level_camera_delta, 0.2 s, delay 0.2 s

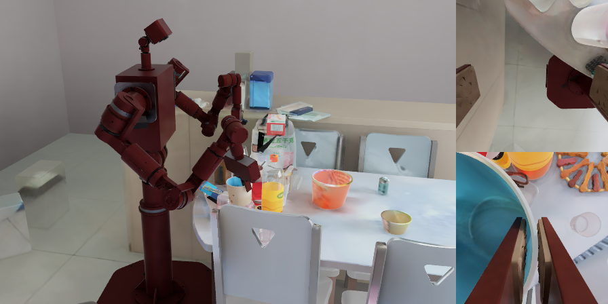R 71 704 1549, 23 94 26, 64 6 -77, 6. L 45 725 2252, 1 100 -2, -11 -2 -99, 74. Camera 897, 0 34 94, 100 0 0

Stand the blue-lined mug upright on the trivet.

R581513434499529504494 L500500500500500500500
